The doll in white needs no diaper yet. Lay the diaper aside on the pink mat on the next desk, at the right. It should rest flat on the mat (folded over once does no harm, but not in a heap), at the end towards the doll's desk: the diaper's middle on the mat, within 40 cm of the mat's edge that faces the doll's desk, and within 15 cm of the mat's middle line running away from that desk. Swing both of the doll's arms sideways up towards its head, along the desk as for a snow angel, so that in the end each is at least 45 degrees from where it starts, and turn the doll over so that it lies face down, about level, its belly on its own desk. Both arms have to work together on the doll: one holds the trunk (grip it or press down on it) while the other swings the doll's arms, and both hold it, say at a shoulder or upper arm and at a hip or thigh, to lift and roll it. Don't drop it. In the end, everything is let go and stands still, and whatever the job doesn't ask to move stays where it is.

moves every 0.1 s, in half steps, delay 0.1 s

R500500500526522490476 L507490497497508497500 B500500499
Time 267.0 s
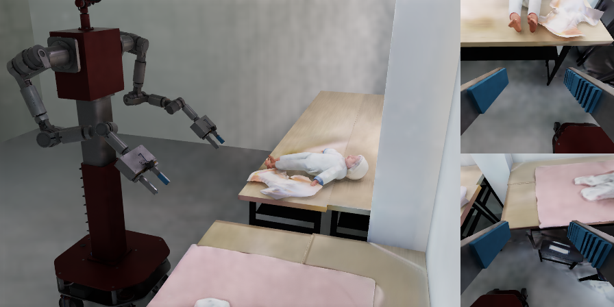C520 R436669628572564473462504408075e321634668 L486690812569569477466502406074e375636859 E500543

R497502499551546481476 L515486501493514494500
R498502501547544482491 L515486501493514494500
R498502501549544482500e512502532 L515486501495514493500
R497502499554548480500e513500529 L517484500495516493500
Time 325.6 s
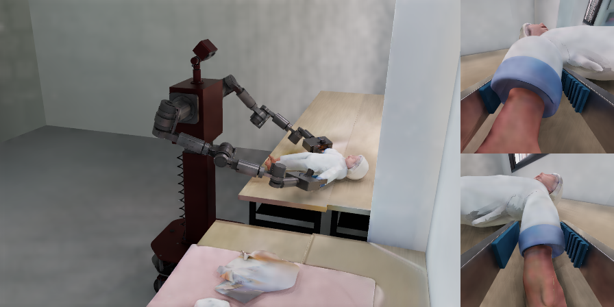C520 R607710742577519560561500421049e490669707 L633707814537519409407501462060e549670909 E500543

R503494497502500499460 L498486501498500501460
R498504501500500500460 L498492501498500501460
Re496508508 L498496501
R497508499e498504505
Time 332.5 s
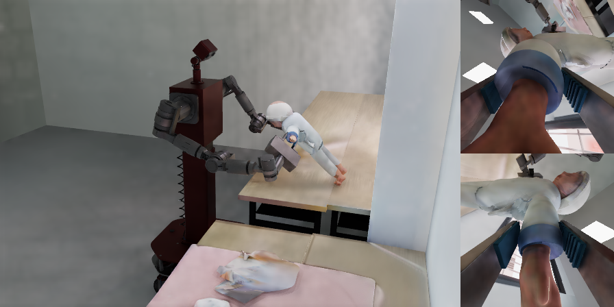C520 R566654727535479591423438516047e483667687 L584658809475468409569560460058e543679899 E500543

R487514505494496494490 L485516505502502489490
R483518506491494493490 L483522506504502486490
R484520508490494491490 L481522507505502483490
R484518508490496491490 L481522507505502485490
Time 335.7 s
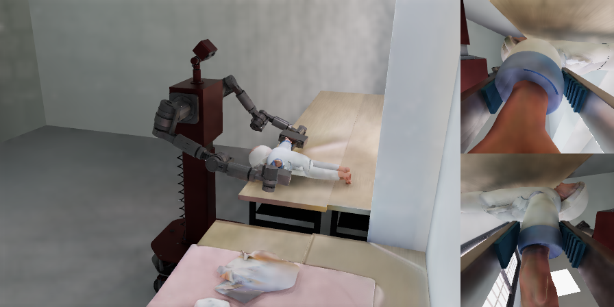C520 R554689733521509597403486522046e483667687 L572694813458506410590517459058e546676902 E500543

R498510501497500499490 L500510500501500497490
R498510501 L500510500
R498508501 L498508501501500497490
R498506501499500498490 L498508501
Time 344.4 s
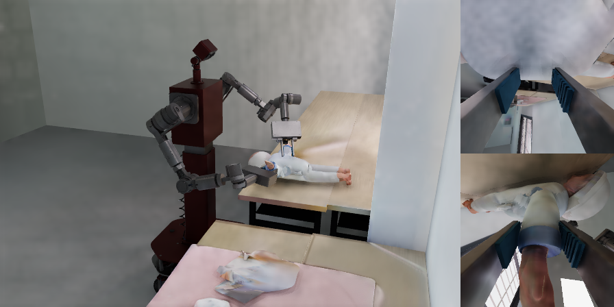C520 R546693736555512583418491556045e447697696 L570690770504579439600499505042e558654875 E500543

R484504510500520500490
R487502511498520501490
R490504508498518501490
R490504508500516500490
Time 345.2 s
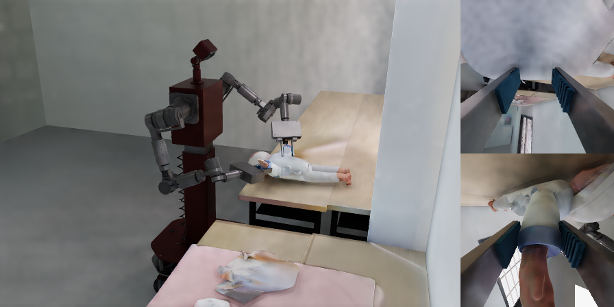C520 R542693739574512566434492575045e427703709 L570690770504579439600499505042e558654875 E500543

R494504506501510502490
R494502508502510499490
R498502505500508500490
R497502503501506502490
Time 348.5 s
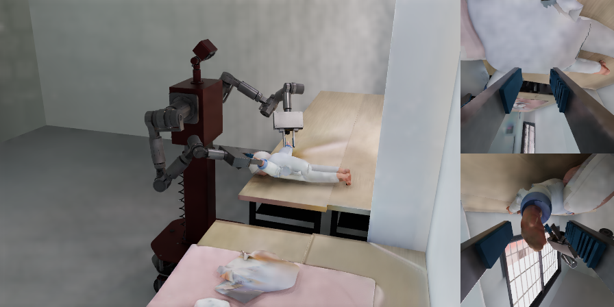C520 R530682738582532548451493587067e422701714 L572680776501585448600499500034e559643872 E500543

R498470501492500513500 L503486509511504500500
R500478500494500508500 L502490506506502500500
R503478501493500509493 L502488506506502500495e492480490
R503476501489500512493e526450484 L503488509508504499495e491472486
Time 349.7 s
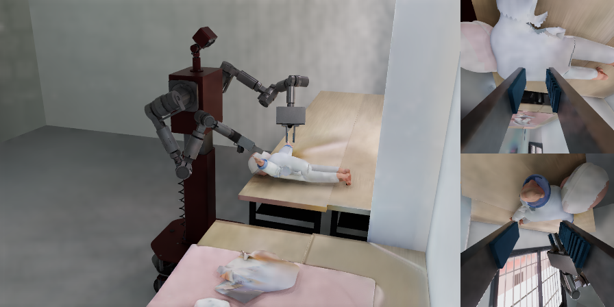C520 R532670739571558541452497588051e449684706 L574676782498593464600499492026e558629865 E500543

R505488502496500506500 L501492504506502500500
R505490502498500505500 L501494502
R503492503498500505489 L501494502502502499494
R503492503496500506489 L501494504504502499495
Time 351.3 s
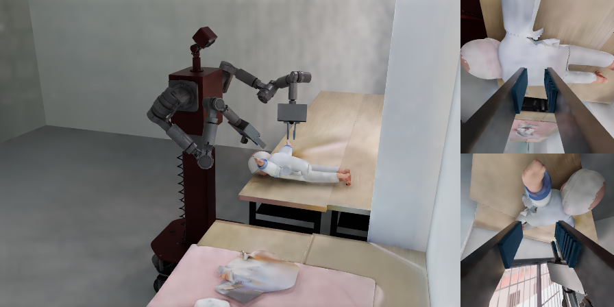C520 R535665741562571534452499588042e472672706 L575673784497597475599500487022e556623859 E500543

hold
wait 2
L520524516e506514517
L564582562498500501500e515548556
L590624606e516572588
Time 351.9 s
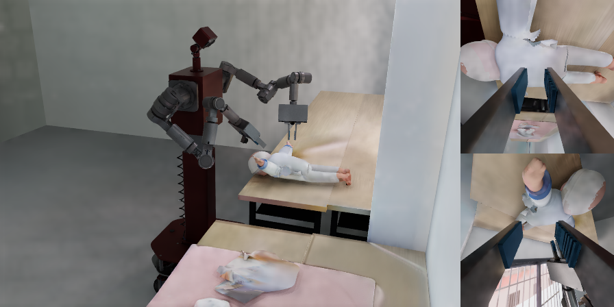C520 R535665741562571534452500588042e473672706 L581680789497596474599499485022e557626863 E500543

L572608598e509558575
L529548545e502522531
L505506507
hold
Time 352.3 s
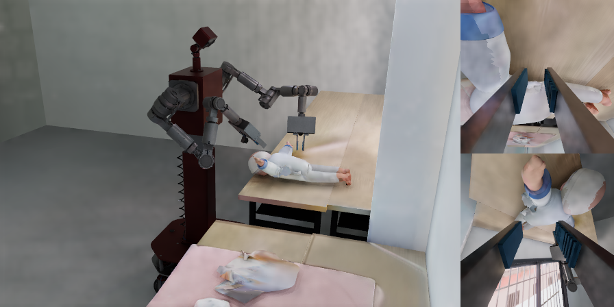C520 R536665741562571534452499588042e473672706 L590694803497597475599500487022e558634874 E500543

hold
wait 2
R506500506e503498501
R522504520503498503500e509494507
R541508539504498505500e517490518
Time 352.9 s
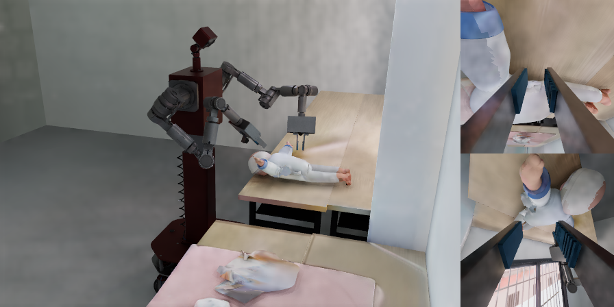C520 R538666743560572535452498588042e474671708 L590694803497597474599500487022e558634874 E500543

R559514556503498508500e524486526
R569522565503498508500e528482531
R576530573501498508500e527480535
R575536571498498507500e528476537
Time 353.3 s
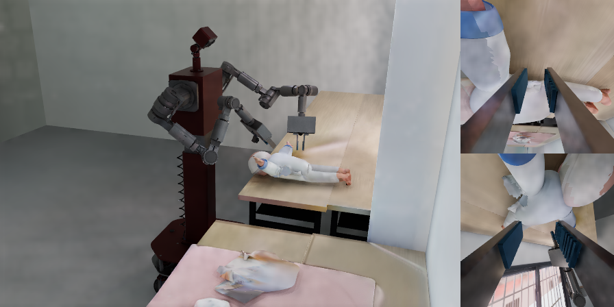C520 R552671757555575537451493587042e478668713 L590694803497597474599500487022e559634874 E500543

R575540569493500505500e526476540
R570544561492500503500e523476536
R562540550492500501500e520478533
R551536537489502499500e517480530
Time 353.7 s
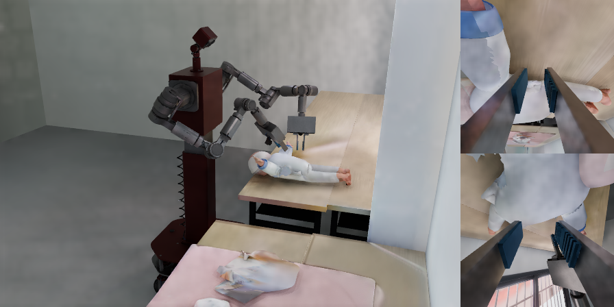C520 R565679769553578534451495587042e483664720 L590694803497597474599500487022e559634874 E500543

R535526528491500499500e512484523
R520516514e506490513
R508502506e502496506
hold
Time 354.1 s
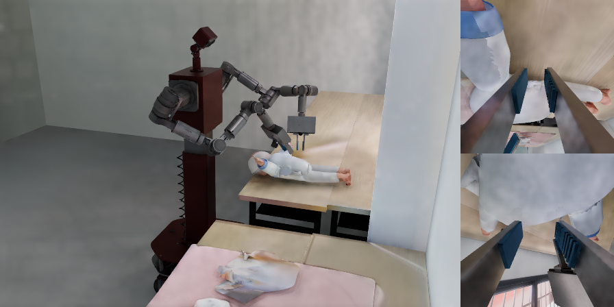C520 R572684773553579530451500587042e485661724 L590694803497597474599500487022e559634874 E500543

hold
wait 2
R500500500 L500504500
R500502500 L500506500
R500502500 L499506503
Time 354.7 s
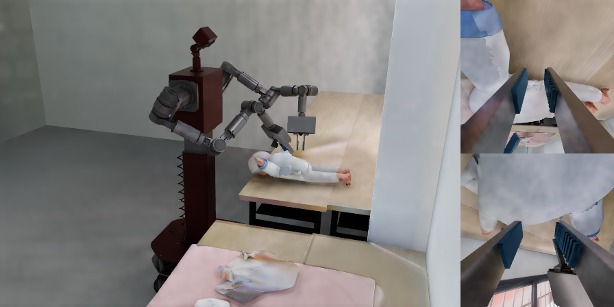C520 R572684774554579530451500587042e486661723 L590694803497597474599500487022e558634874 E500543

R500504500e508490470 L499506503
Re510486463 L500506500
R501502496 L500506500
L500506500
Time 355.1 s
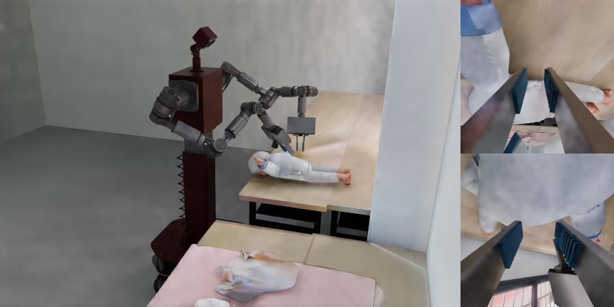C520 R572685773554579530451500587042e487659720 L590695802497596474599500487022e558635874 E500543

R500502500 L500506500
R501502502e504492482 L500506500
R500502500e507488477 L500506500
R499502498 L500506500e495510491
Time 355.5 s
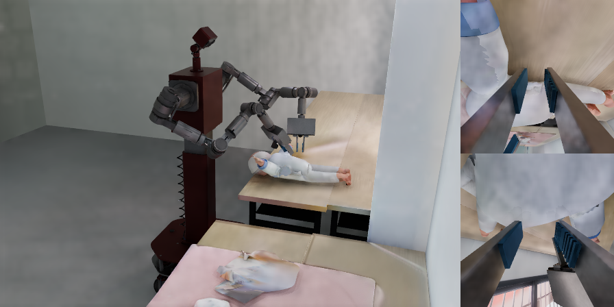C520 R572686773554579530451500587042e487659718 L590696802497596474599500487022e558636874 E500543

R500502500 L501506502e493510492
R500504500 L501508502
L500506500
R500502500e504492488 L498504501
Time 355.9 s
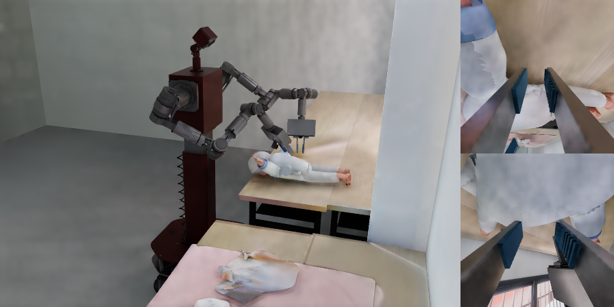C520 R572686773554579530451500587042e487658716 L590698803497597474599500487022e557638874 E500543

Re504492486 L498506501
R500502500 L500508500
L500508500
R500502500 L500506500
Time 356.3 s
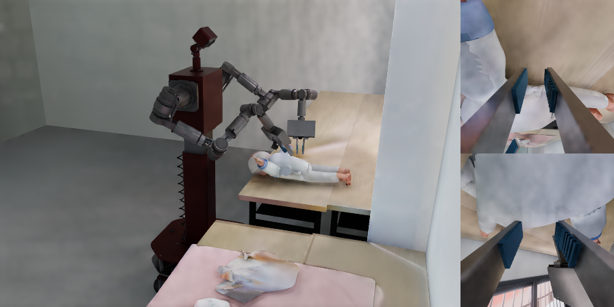C520 R572687774554579530451500587042e487658715 L590699803497596474599500487022e557639874 E500543

L500504500
R500502500 L500504500
R500502500 L500506500
R500502500e502492489 L501508502
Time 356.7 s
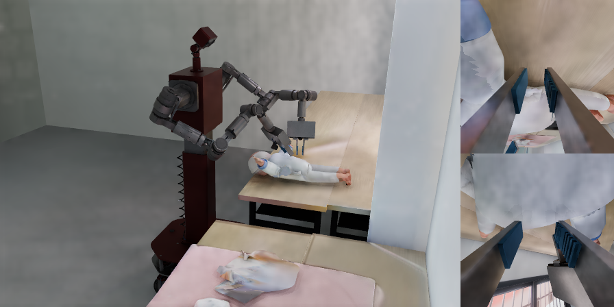C520 R572687774553579530451500587042e487658715 L590701803497596474599500487022e557639874 E500543

R500504500e504492488 L501508502
L498506501
R500502500 L498506501
L500506500
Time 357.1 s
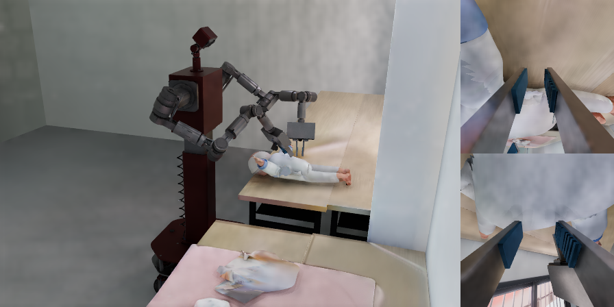C520 R572688773554579530451500587042e487657714 L590702803497596474599500487022e557640874 E500543

R500502500 L500506500
R500504500 L500506500
L500506500
R500504500
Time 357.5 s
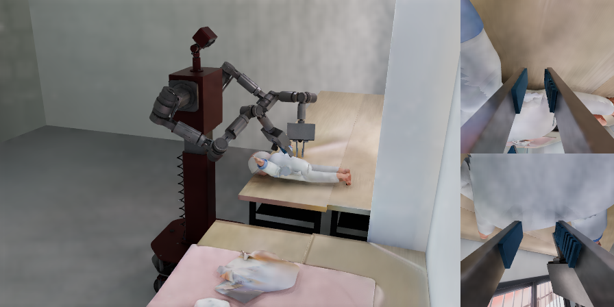C520 R572688774554579530451500587042e487658713 L590704803497596474599500487022e556641874 E500543

R500506500
R500506500
R500506500
R500506500
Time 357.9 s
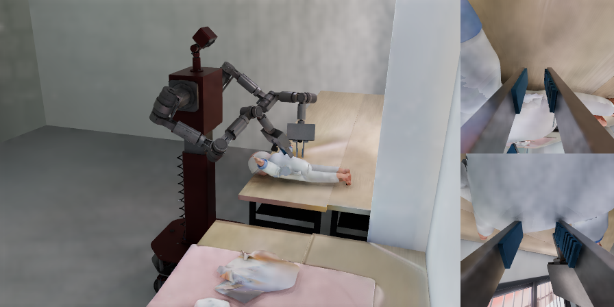C520 R572690774554579530451500587042e487658713 L590704803497596474599500487022e556641874 E500543

R500504500
R500506500
R500508500
R500508500
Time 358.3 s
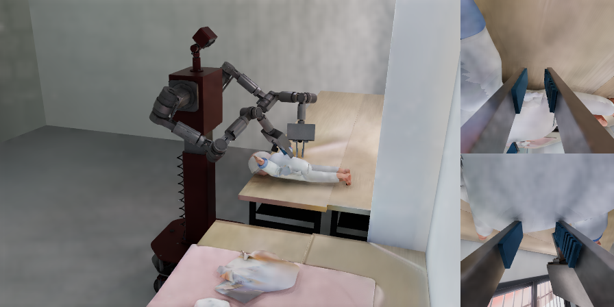C520 R572690775554578531451499587042e487659714 L590704803497596474599500487022e556641874 E500543

R500500500
R500500500
hold
hold
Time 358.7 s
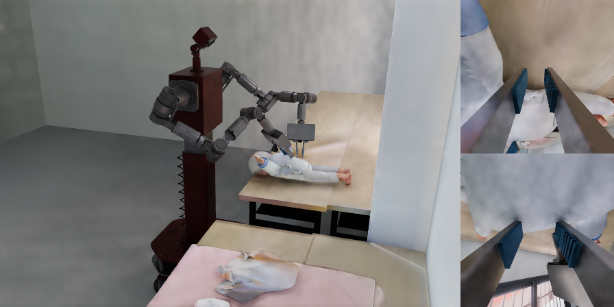C520 R573690775554578531451499587042e487659714 L590704803497596474599500487022e556641875 E500543

hold
L495500510
L488498521
L486500528
L488500525
L489500518
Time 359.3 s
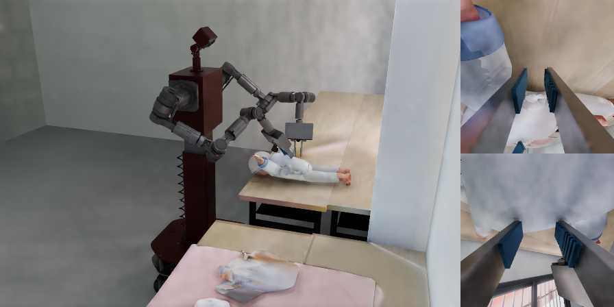C520 R573690775554578531451499587042e487659714 L587703807497596474599499487022e556644879 E500543

L487500517
L483500519
L480500522
L479500520
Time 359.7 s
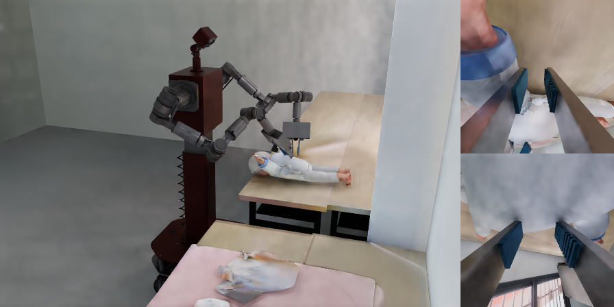C520 R573690775554578531451499587042e487659714 L584703811497596474599499487022e555647883 E500543

L486502515
L487500511
L481500511
L481500511
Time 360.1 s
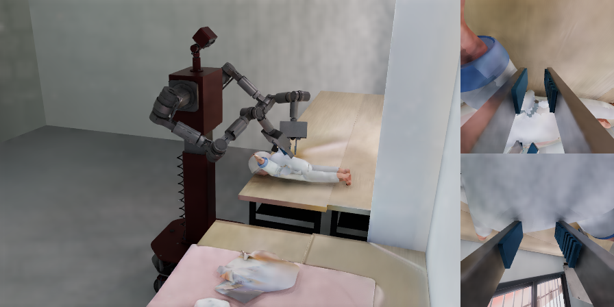C520 R573690775554578531451499587042e487659714 L581703814497596474599499487022e555649887 E500543

L484500510
L486500509
L486500509
L490500508
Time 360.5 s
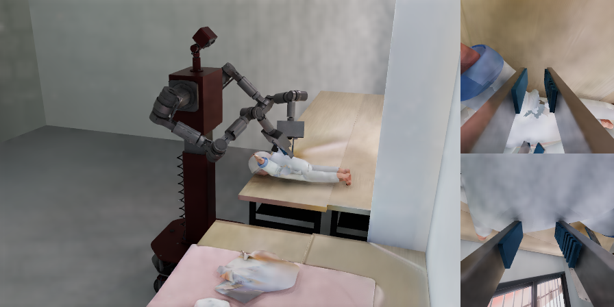C520 R573690775554578531451499587042e487659714 L578704816497596474599499487022e554650889 E500543

L491500505
L491500503
L488500502
L491500503
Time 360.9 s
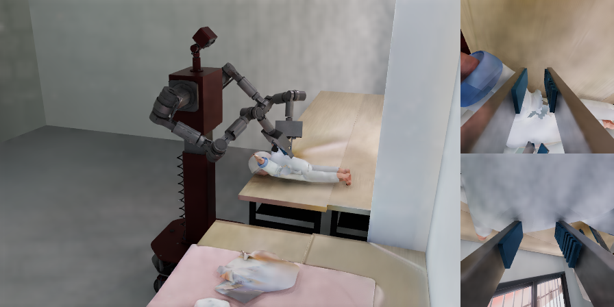C520 R573690775554578531451499587042e487659714 L575704817497596474599499487022e553651891 E500543

L492500503
L492500503
L492498503
L492498503
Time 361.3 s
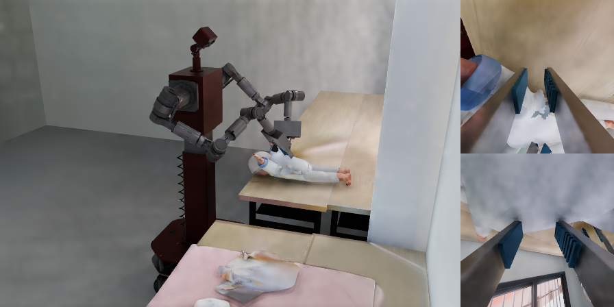C520 R573690775554578531451499587042e487659714 L574704817497596474599499487022e553652892 E500543

L492500503
L492500501
L492500501
L494500502
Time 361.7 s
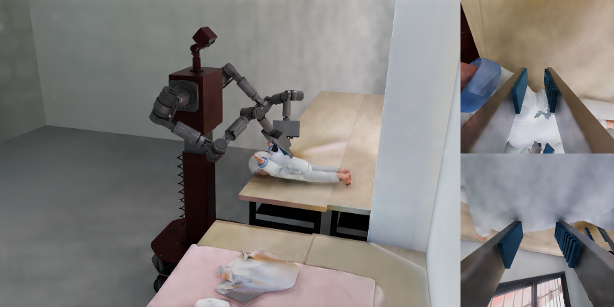C520 R573690775554578531451499587042e487659714 L572704817497596474599499487022e553653892 E500543

L494500502
L492500503
L492498503
L496498501
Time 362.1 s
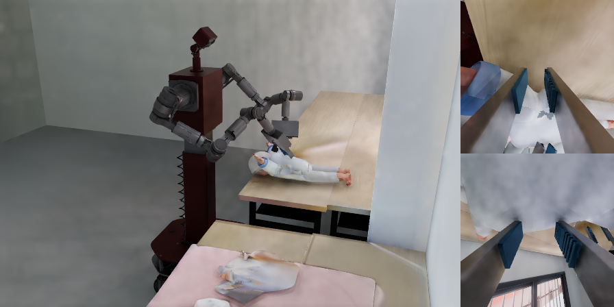C520 R573690775554578531451499587042e487659714 L571704818497596474599499487022e552653893 E500543

hold
hold
hold
R490464491 L515462501
R481428481 L530426500
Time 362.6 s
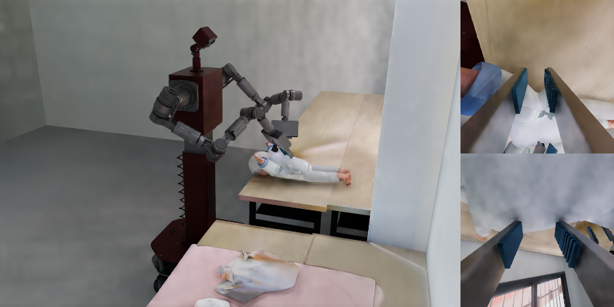C520 R571689773553579530451500587042e487657713 L571701819496597475599500487022e554651892 E500543

R472420469 L535410505
R466426463 L534412512
R464432457 L532414521
R461434454 L531416527
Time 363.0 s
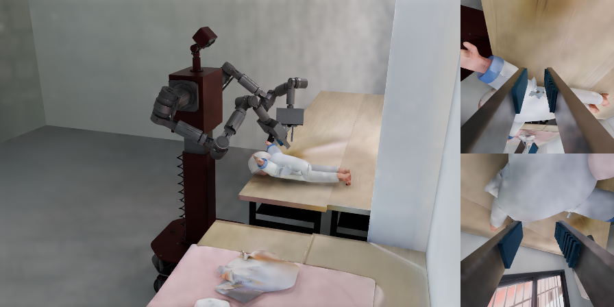C520 R565672766553579530451500587042e490653708 L578683821497597474599500487022e558640891 E500543

R458436453 L530418532
R459436455e505488490 L528416533
R478462474e503496501 L517450518
R496490495 L505488502
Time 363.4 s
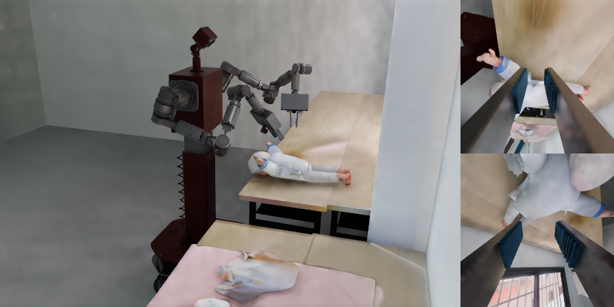C520 R557660757554579530452500587042e491650704 L584667827497597474599499487022e561630892 E500543

hold
hold
hold
hold
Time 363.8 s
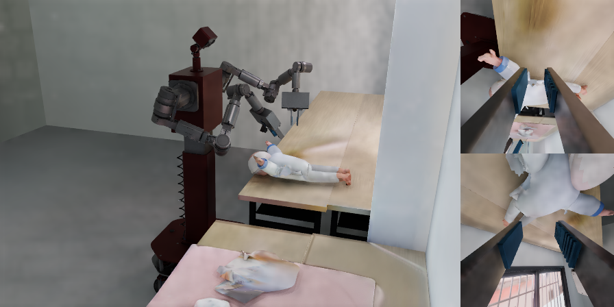C520 R557660757554579530452500587042e491650704 L584667827497597474599499487022e562629892 E500543

hold
hold
hold
hold
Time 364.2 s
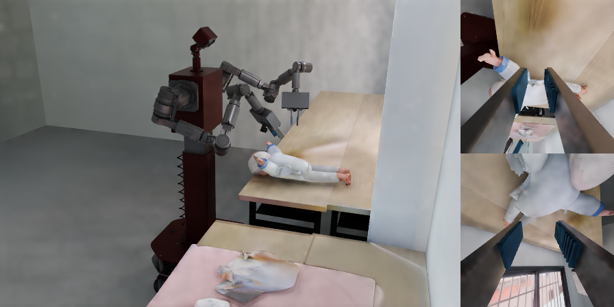C520 R557660757554579530452500587042e491650704 L584667827497597474599499487022e562629892 E500543

hold
hold
hold
hold
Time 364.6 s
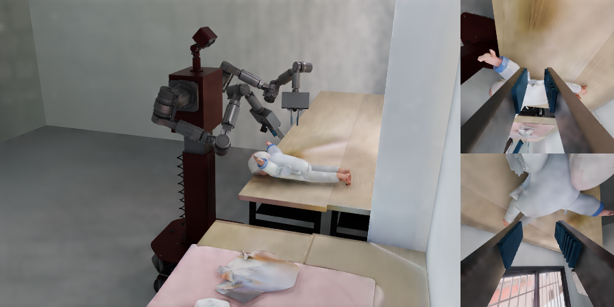C520 R557660757554579530452500587042e491650704 L584667827497597474599499487022e562629892 E500543

done
